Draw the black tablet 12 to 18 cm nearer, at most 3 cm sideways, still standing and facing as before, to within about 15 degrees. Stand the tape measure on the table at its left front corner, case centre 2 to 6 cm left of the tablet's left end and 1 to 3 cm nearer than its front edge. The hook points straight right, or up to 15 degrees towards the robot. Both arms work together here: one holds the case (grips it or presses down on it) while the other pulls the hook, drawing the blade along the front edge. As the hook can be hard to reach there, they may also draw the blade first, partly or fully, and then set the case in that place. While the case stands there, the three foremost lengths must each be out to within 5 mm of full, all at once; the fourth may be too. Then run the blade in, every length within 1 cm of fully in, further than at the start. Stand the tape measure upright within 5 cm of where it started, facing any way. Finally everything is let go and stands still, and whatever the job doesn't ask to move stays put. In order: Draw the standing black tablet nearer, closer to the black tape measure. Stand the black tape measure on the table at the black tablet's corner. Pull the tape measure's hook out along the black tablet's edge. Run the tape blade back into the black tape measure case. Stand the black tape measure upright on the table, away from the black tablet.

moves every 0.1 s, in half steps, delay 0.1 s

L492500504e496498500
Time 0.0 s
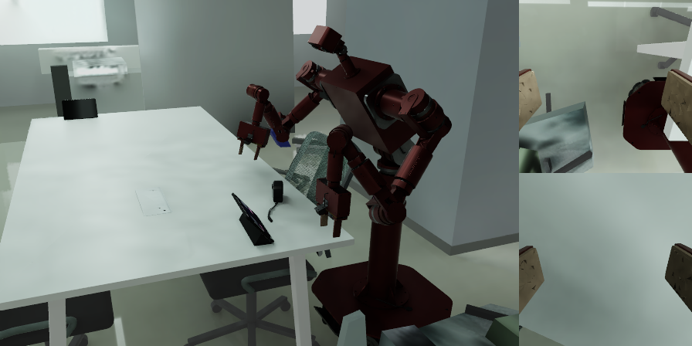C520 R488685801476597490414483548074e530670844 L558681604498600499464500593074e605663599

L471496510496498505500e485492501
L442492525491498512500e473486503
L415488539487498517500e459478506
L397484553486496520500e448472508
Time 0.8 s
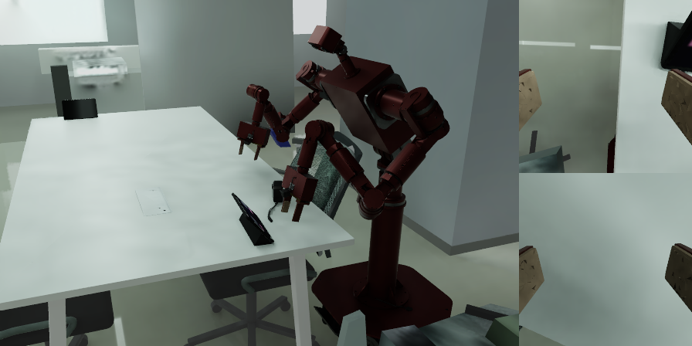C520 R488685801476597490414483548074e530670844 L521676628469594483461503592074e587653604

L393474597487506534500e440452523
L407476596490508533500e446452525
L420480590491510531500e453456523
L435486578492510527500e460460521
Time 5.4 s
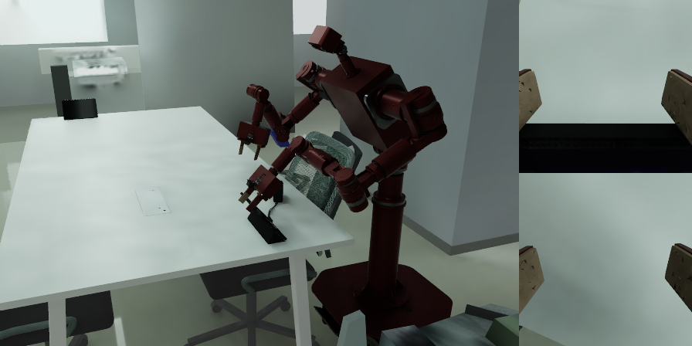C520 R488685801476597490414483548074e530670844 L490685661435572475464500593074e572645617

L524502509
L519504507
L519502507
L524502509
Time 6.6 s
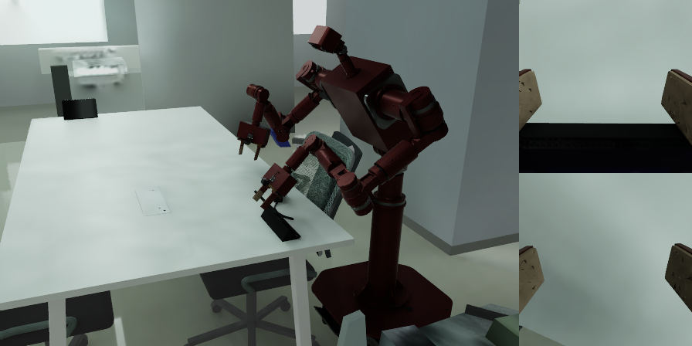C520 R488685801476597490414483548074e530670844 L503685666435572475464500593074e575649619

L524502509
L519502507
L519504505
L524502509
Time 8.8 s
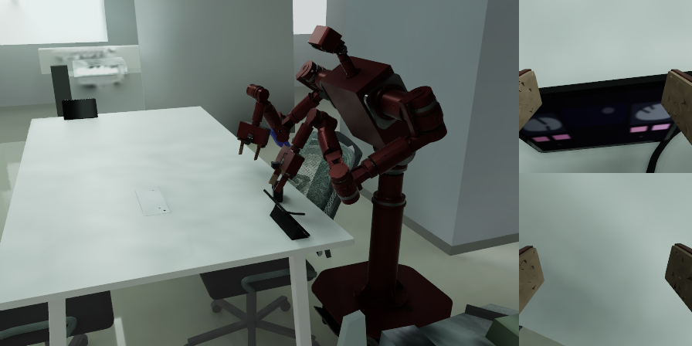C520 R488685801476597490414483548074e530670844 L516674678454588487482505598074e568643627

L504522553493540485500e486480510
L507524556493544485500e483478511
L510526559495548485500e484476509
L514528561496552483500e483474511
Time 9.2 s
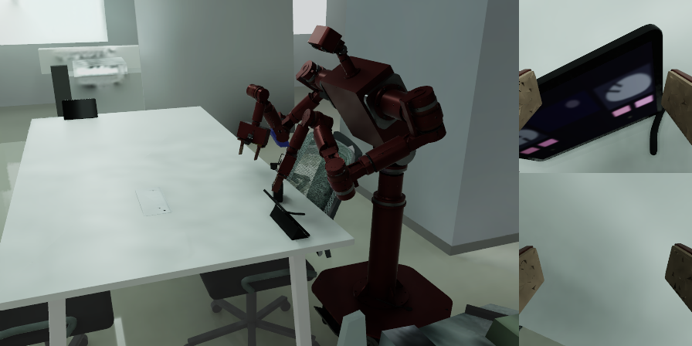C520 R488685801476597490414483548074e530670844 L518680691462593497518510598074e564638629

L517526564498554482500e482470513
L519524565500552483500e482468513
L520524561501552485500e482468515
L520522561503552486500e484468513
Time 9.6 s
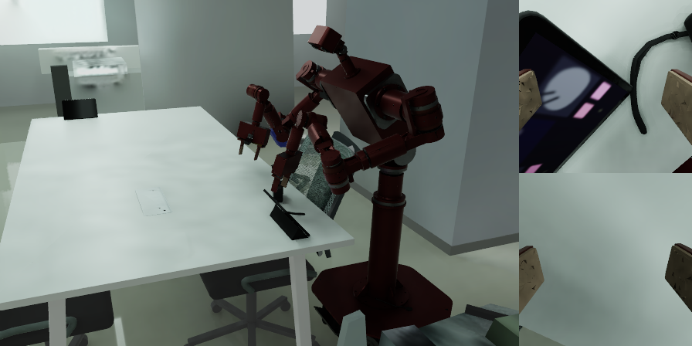C520 R488685801476597490414483548074e530670844 L522686705476597510558506581074e561632631

L520518561505550487500e483466517
L519514558508548490500e486466516
L515510557511546493500e486468514
L511504555513542494500e488468515
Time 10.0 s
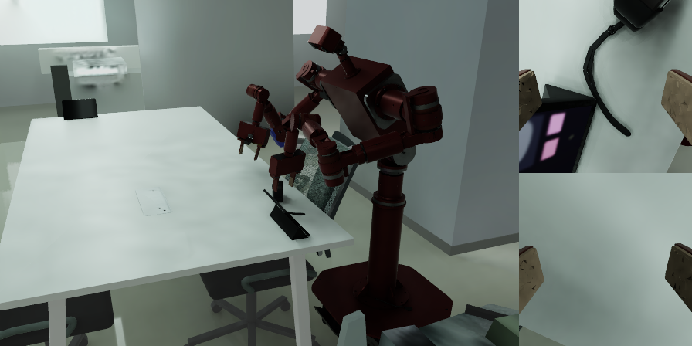C520 R488685801476597490414483548074e530670844 L527689718490597522585497553074e558625635

L508500552514538497500e487468517
L503498550515536499500e490468515
L497496548515532501500e492470516
L494492545516528504500e492472516
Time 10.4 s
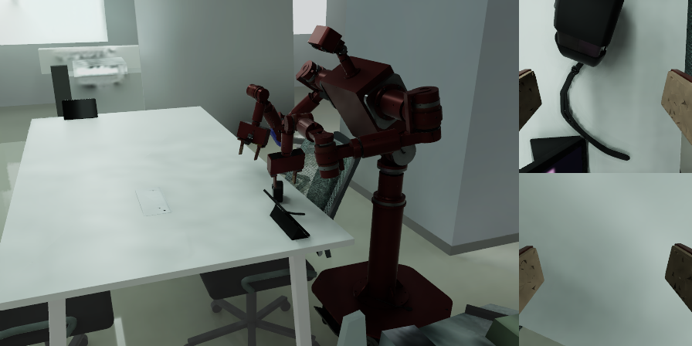C520 R488685801476597490414483548074e530670844 L528689729499594534596492526074e555618638

L489488541515524506500e493472512
L484488537514520507500e495476513
L483488534514518507500e495478513
L483488528512514507500e496480511
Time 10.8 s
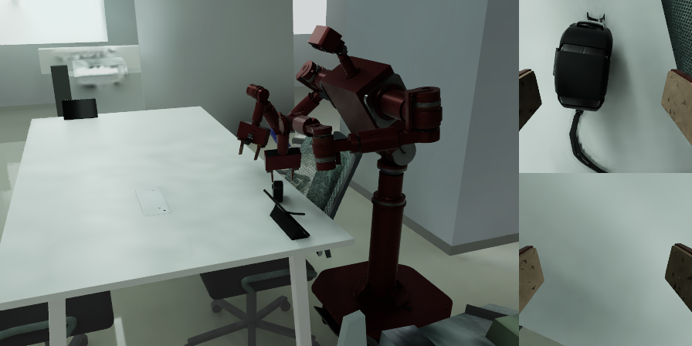C520 R488685801476597490414483548074e530670844 L525687737501589545600495508074e554613640

L485488522508510507500e497484509
L487490519506508507500e497488507
L489492513507506505500e498492506
L493496506e499494502
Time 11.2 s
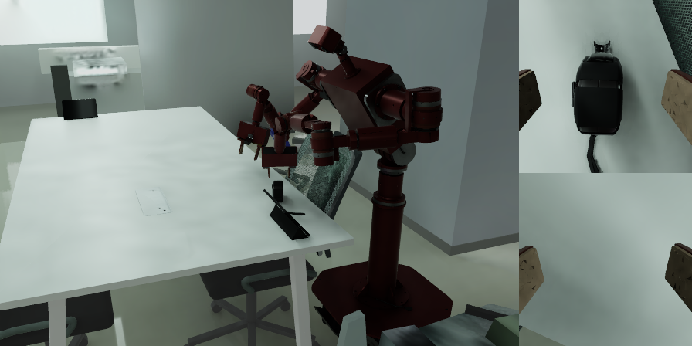C520 R488685801476597490414483548074e530670844 L522685741500586550600499501074e554611642

Le499498502
hold
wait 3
L499510502
L501522503
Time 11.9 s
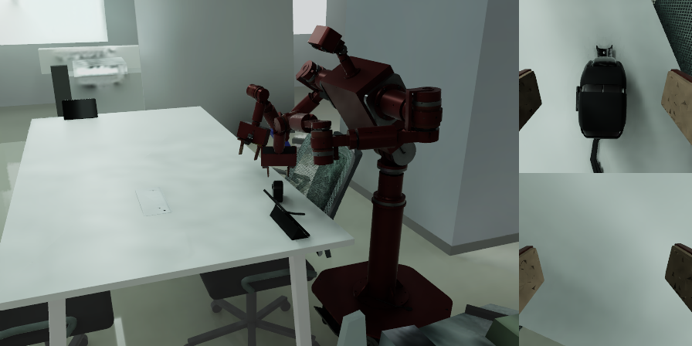C520 R488685801476597490414483548074e530670844 L522685742499586551600500502074e554611642

L501528503
L501524503
L502524501
L500526500
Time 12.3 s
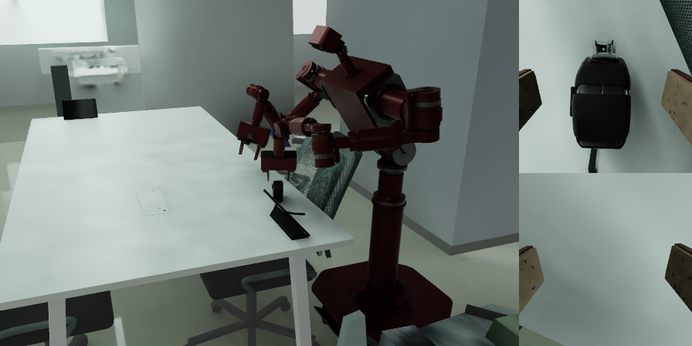C520 R488685801476597490414483548074e530670844 L522690742500586551600499502074e554614643

L500528500
L500528500
L502528501
L502528501
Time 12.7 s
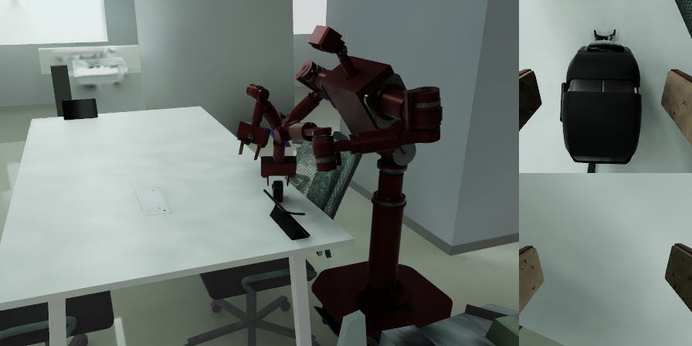C520 R488685801476597490414483548074e530670844 L522696742500586551600499502074e555617644

L500526500
L500514500
L502512501
L500518500
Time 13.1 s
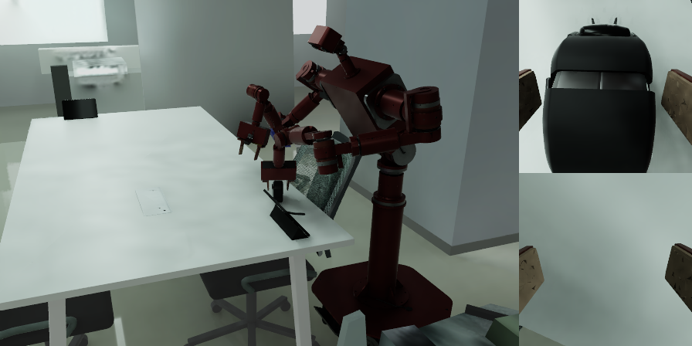C520 R488685801476597490414483548074e530670844 L522700742500586551600499502074e556620645

L500512500499500502460
L500502500499500502460
L500498500500500500460e503510499
L500500500500500500460e503510499
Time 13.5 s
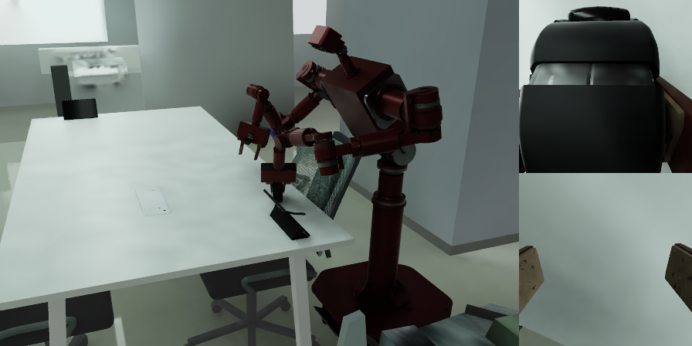C520 R488685801476597490414483548074e530670844 L522702742499587550600501501043e556621646

L502502501501500498460
L500500500501500498460
L500488500
L500476500
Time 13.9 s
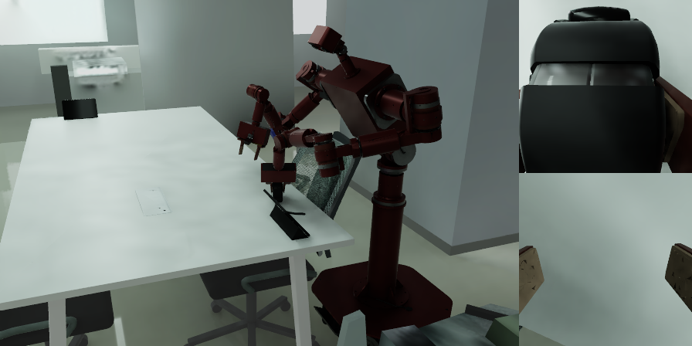C520 R488685801476597490414483548074e530670844 L522702741499587550600500501043e556621645

L501456498
L500440500
L498464499
L496492499
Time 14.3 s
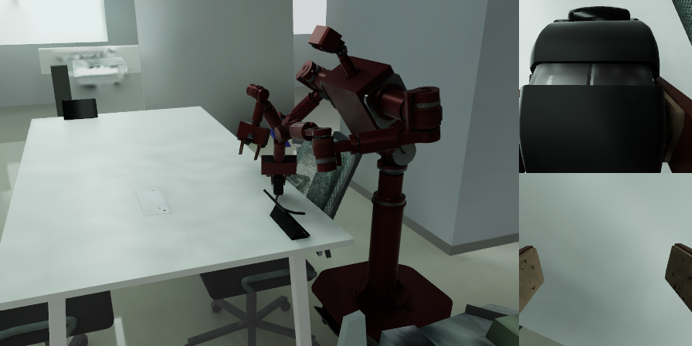C520 R488685801476597490414483548074e530670844 L522693742499587550600500501043e555617644

hold
hold
hold
hold
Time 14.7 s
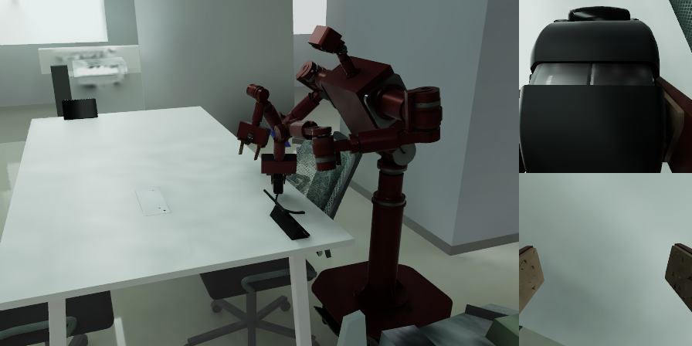C520 R488685801476597490414483548074e530670844 L522693742500587550600500501043e555616644

hold
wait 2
L507502494e501504492
L520508475500500496490e506520468
L538516450501498492490e513542441
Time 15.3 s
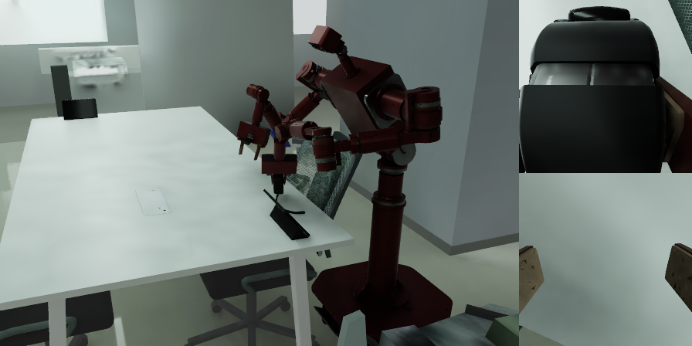C520 R488685801476597490414483548074e530670844 L524693740501587550600499501043e556619639

L550520429502496490490e526558414
L556520412501494492490e540572398
L561518399502490494490e559580387
L558514389503486497490e577580384
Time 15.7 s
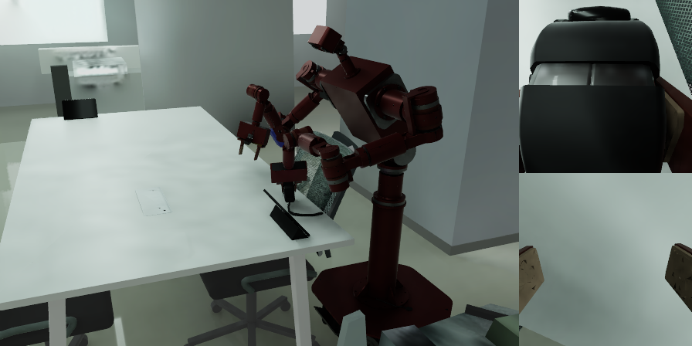C520 R488685801476597490414483548074e530670844 L536697722504586551600492505043e565632621

L551508385501482503490e592574389
L548504383498480506490e602564399
L541500389497478507490e602550414
L534496404497478507490e592534430
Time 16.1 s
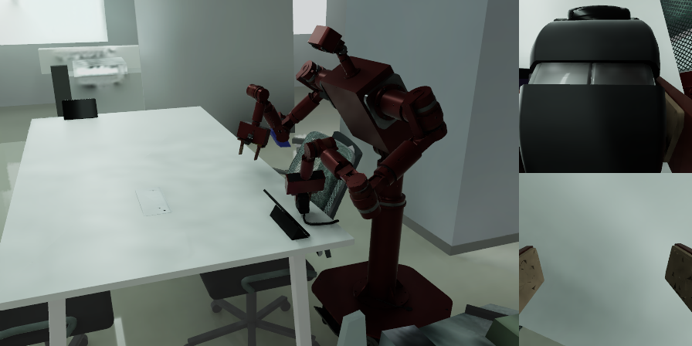C520 R488685801476597490414483548074e530670844 L547697697493586551598496520043e583645600

L526494424495484507490e572522450
L515496454496490505490e542512473
L506500485e516504491
hold
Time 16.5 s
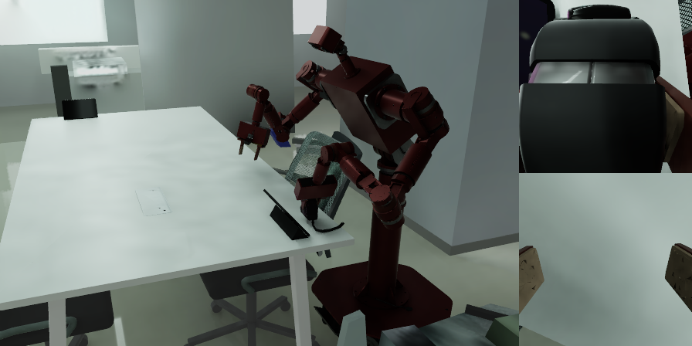C520 R488685801476597490414483548074e530670844 L550697686486587547596500529043e595649591

hold
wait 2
R502502507e504500508
R505510526501502498500e516498527
R510518548501506496500e529494554
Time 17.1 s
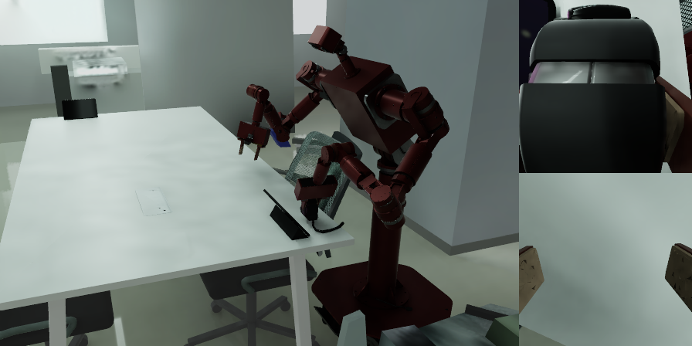C520 R489686803476597491414484549074e533670849 L550697686486587547596500529043e595649591

R516522572502510494500e543488578
R523522594502510494500e557476600
R528516609504510495500e567458617
R533504617507510494500e569438624
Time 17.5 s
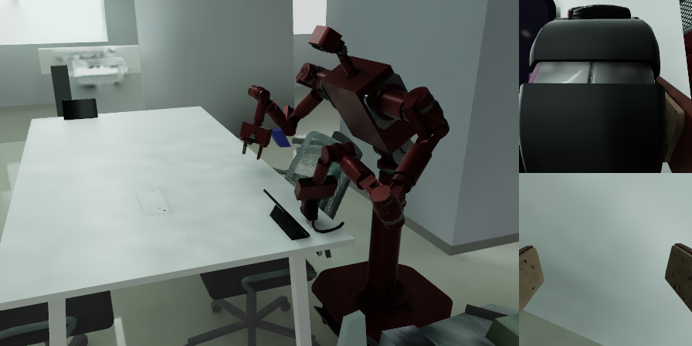C520 R493690822479598494417486554074e543663867 L550697686486587547596500529043e595649591

R537490618508508495500e568414626
R538474610510504497500e564388622
R535456596510500497500e550364612
R532444574510496495500e531346595
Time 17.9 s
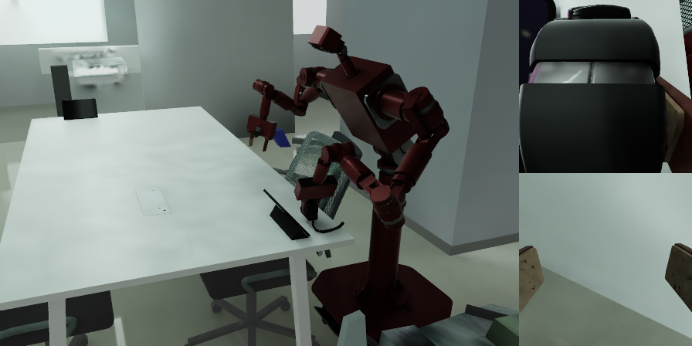C520 R501684845482598500419485557074e555641892 L550697686486587547596500529043e595649591

R528438547509492493500e507334573
R521436518508486490500e484330548
R521440489504482489500e463334525
R522448463501482485500e448346502
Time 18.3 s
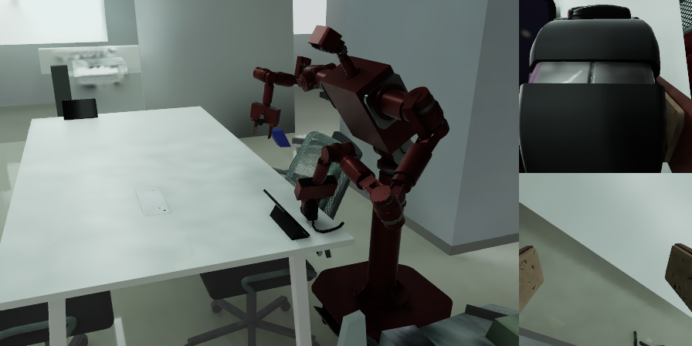C520 R505670849487599503413487548074e553607903 L550697686486587547596500529043e595649591

R529464445501480481500e426364481
R531472433499480480500e421384466
R535480428497482480500e420410457
R538490433497482480500e426434453
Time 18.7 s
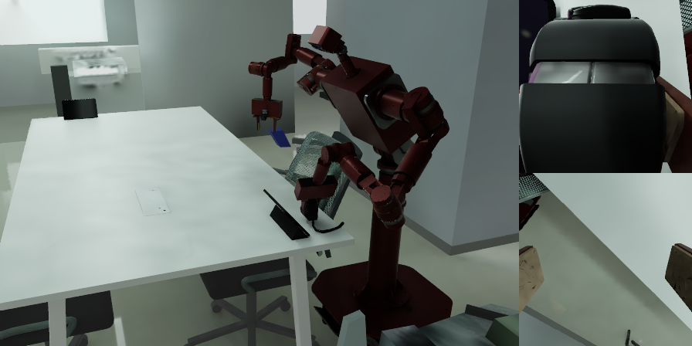C520 R512664835502600500407501536074e540582899 L550697686486587547596500529043e595649591

R535494440498486482500e437454457
R529498455499492487500e453470465
R518500475498494493500e475484480
R505500491e492494493
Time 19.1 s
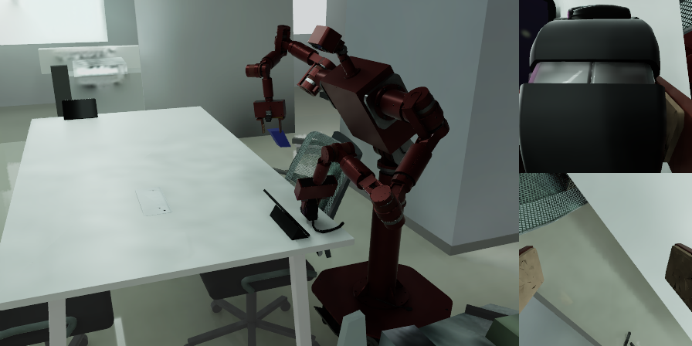C520 R518663825511599499405511528074e529574892 L550697686486587547596500529043e595649591

hold
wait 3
R493502497e493496495
R470508489504498506500e473488479
R443518475506494513500e448480457
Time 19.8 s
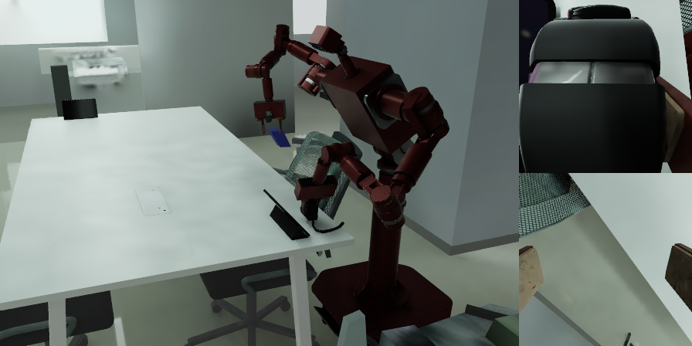C520 R515664824510599500404510527074e524572887 L550697686486587547596500529043e595649591

R424530452504486518500e426480434
R415542424503480520500e408488410
R422558388497474520500e393506386
R443574349487468517500e391532368
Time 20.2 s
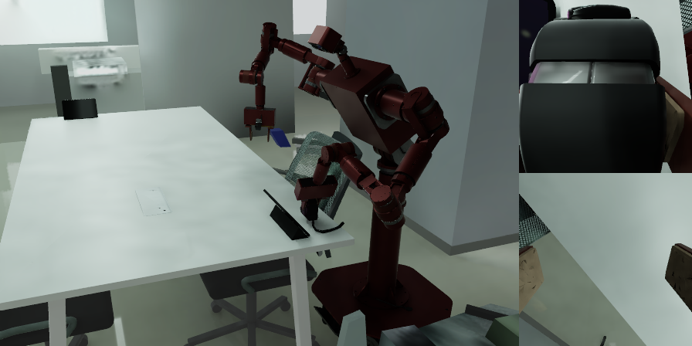C520 R498673807495600501401495514074e507572869 L550697686486587547596500529043e595649591

R479588311479462509500e398562351
R523594282473460503500e412588341
R574592267465462496500e435610341
R619580267460464487500e462624349
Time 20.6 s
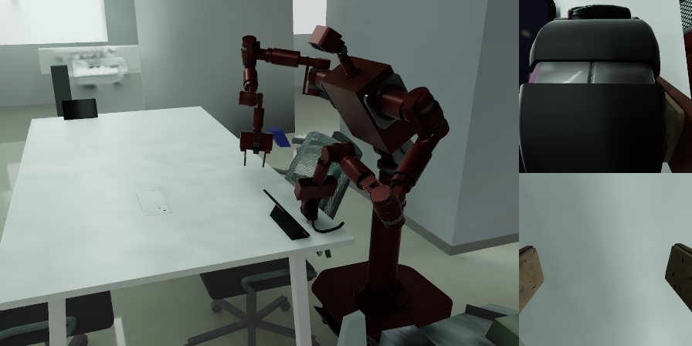C520 R500692761493597478401490488074e489588838 L550697686486587547596500529043e595649591

R650558281458468482500e487624363
R660534310461476479500e508616381
R648512348467482479500e518598404
R618500390474486484500e521572433
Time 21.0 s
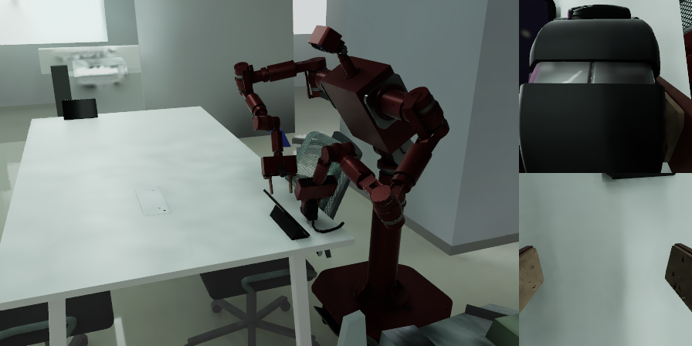C520 R532700719513586451404498471074e487610813 L550697686486587547596500529043e595649591

R572496437485492490500e515542461
R527498478495498496500e505514487
R503500497
hold
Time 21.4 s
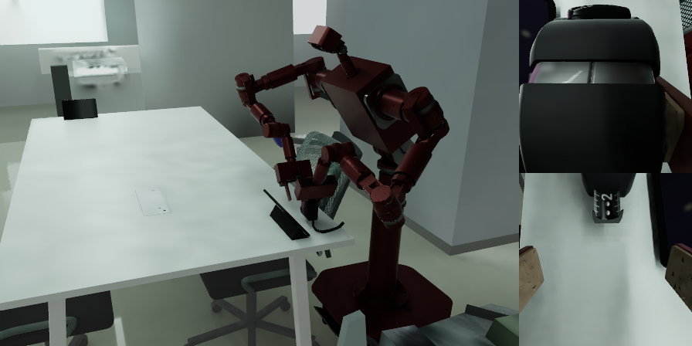C520 R542700711519582446405501467074e490618806 L550697686486587547596500529043e595649591

hold
hold
R502506490500500500463
R505514481500500500463
R506516479498500499489
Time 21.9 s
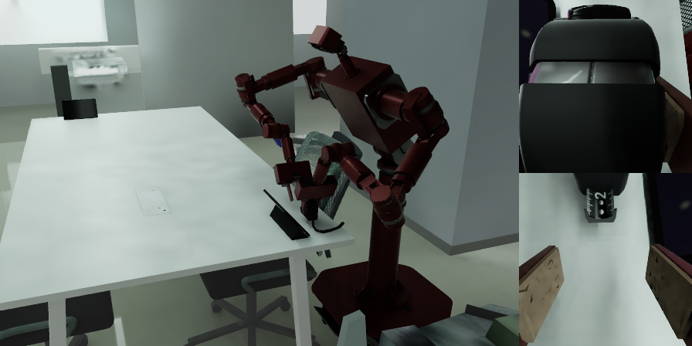C520 R542701709519582446405501468041e490619805 L550697686486587547596500529043e595649591

R506516479
R506516479 Le509516510
R504510484 Le510520512
R506506485
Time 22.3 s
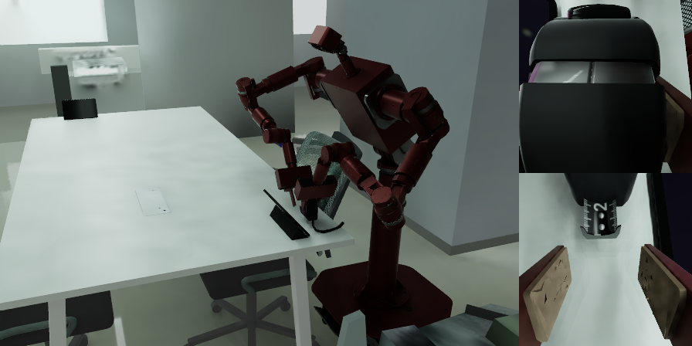C520 R543704705519582445405500468039e492622801 L551697686486587548596499529043e596651591

R508504479
R507502481
R505500487
R503500493500500500461 Le508516512
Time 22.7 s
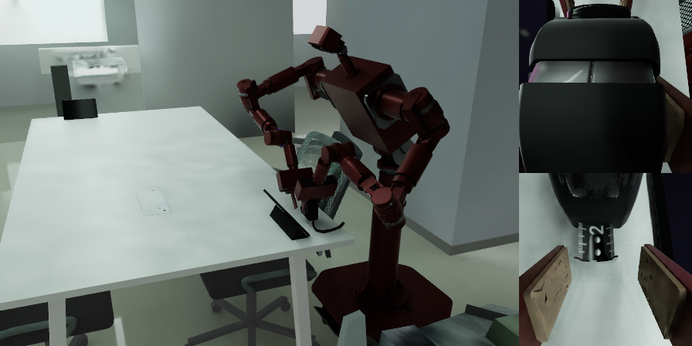C520 R544705701519581445405500468039e493623798 L550697686486587547596500530043e596651592

R501500498500500500461 Le507514509
R500500500500500500481
R500500500500500500480
R500500500500500500481
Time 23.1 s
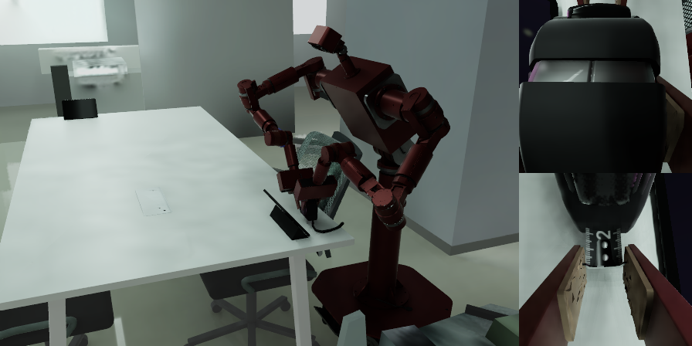C520 R544705701519581445405501468021e493623798 L550697686485587547595500530043e597653592

R497500507 L504500489
R495500513 L508500478
R497500509 L506500485
R497500509 L506500483
R495500513 L509500476e527514495
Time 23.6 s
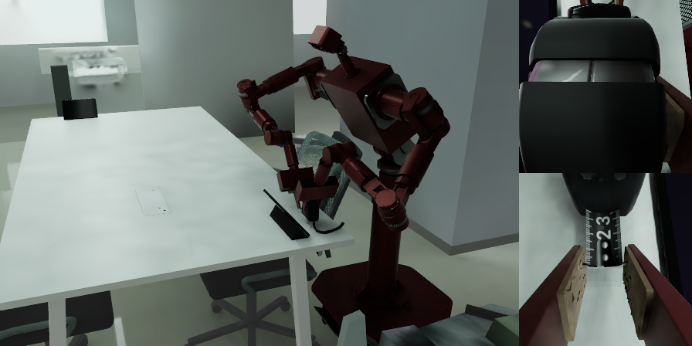C520 R545704702520581444405501468021e493623799 L552696683485587548596500529043e600653591

R495502509 L504500484e522518504
R497502509 L506502485
R495500513 L509502476
R497500509 L506500485
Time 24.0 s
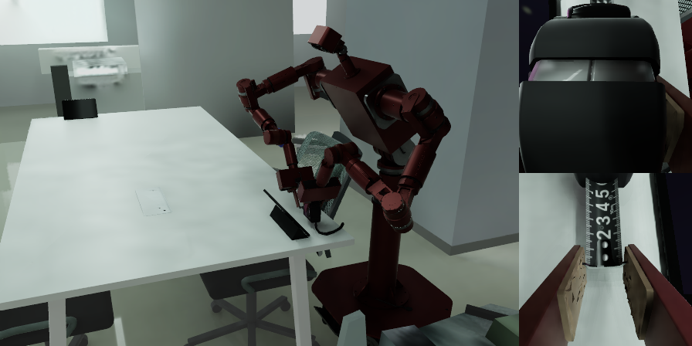C520 R544704704520581444405501468021e492622801 L553696679485587548596500529043e604654589

R497500509 L504500484
R495500513 L507500475e527512497
R497502509 L506502483e521516506
R496502511 L507502486
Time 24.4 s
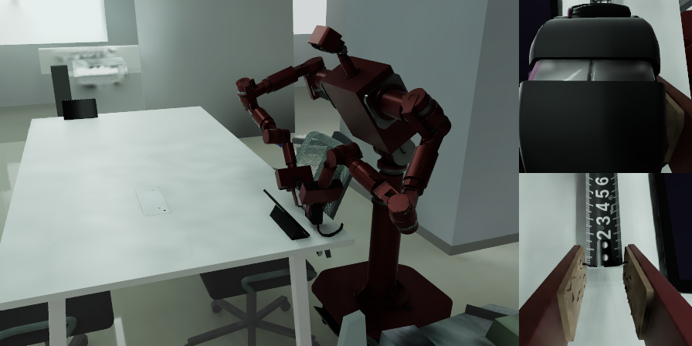C520 R543704706520581444405501468021e491622803 L554696675485587548596500529043e608655587

R494500515 L508500478
R497500509 L504500484
R497500509 L504502484
R495500513 L509502476e526510499
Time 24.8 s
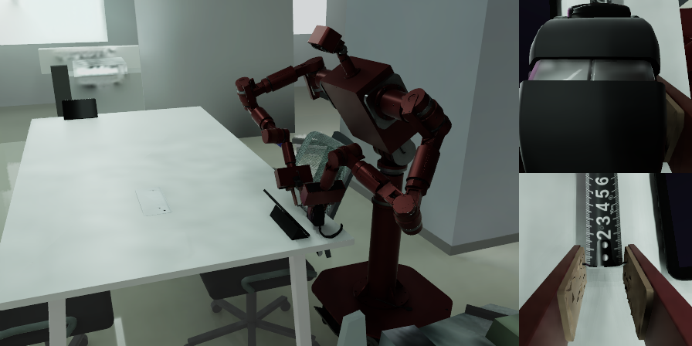C520 R542704709520581444405501468021e491621805 L555696672485586548596500529043e611655586

R495502509 L506500483e521516506
R497502509 L506502485
R495500513 L509502476
R497500509 L506500483
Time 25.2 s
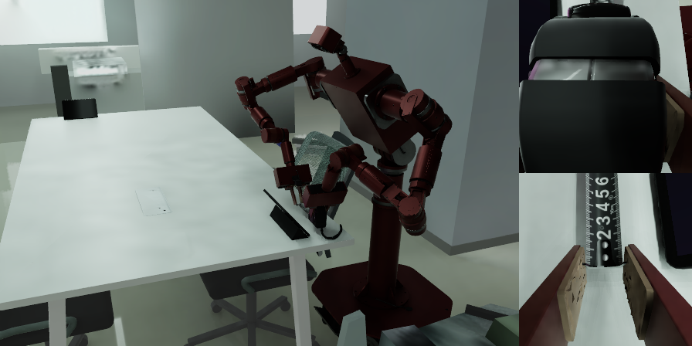C520 R541704711520581444405501468021e490621807 L557696667485586548596500529043e615656585

R497500509 L506500483
R495500513 L507500475e523508500
R497500509 L504502484e516514508
R497500509 L507502486
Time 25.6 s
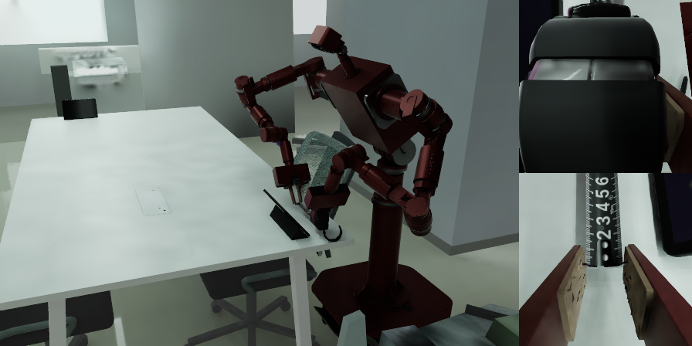C520 R540704713520581445405501468021e490620809 L558696664485586548596500529043e619656584

R495500513 L509502476
R497500509 L506502483
R497500509 L504500482501502498490
R495500513500502500490 L503500475e515504501
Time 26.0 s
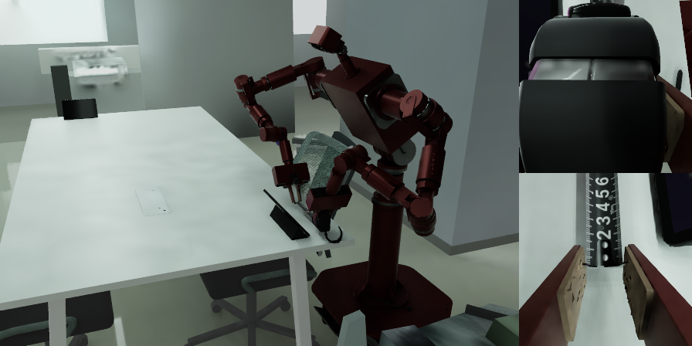C520 R540704715520581445405502469021e489620811 L559696660486586549596499528043e622656583

R497502509 L502502484e514512507
R497502509 L501502485500502500490
R496502511500502500490 L501502479
R497502509 L501502479
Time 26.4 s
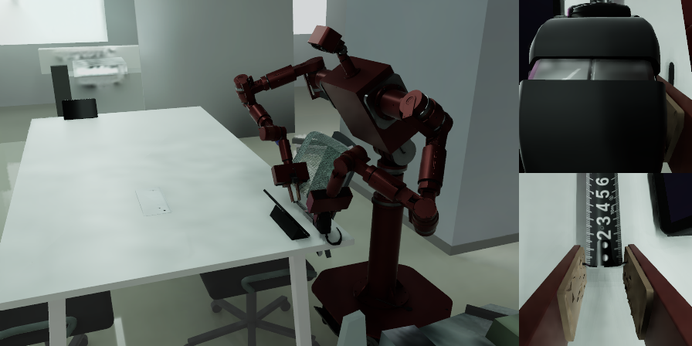C520 R539704717519581444405501470021e489620813 L559696656487586549596500527043e624656582

R497506507502502501490 L500506483498502499490
R497508509 L497510484
R497508507500502500490 L497508484500502500490e508510507
R497508507 L499508485e507512509
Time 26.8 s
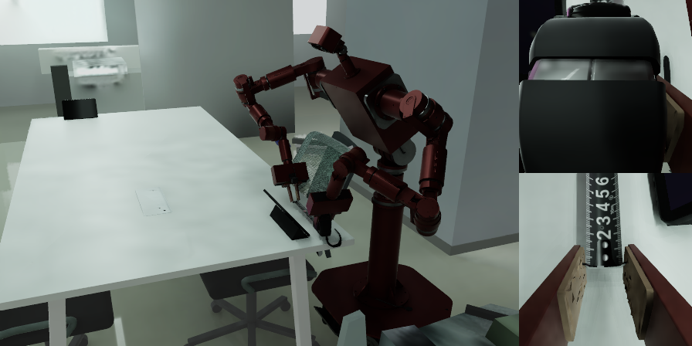C520 R538705719518581444404501471021e489620815 L559697652487586549597500525043e626655582

R500506506500502500490 L502508490500502500490
R499504504 L502506490
R499506504 L500506489
R498506506 L499506491500502500490
